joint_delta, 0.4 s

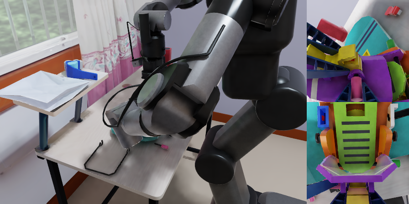R joints -86 -33 87 -98 -83 73 11, 279 0 135, -8 3 -100, -24 -97 -1, 20. L joints -21 48 -51 -81 -32 -49 90, 287 38 112, 8 -97 -23, -56 14 -82, 12. Camera -64 816 601, 35 -79 -50, -91 -41 0

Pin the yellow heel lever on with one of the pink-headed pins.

R500500500500500500500498 L500499500499500499500515
